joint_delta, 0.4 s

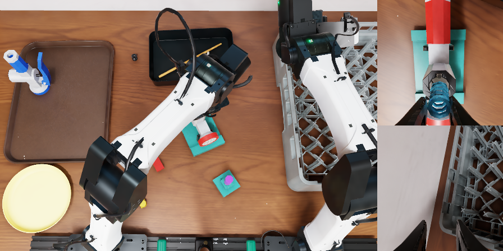R joints 13 109 98 -36 44 87, 504 -266 261, 62 -57 -53, -73 -19 -65, 24. L joints -40 116 105 -74 -11 -63, 344 17 159, 22 10 -97, 41 -91 0, 18. Camera 29 38 898, 34 1 -94, 1 -100 0

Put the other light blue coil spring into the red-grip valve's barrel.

R500500500500500500501 L500499475523500499493
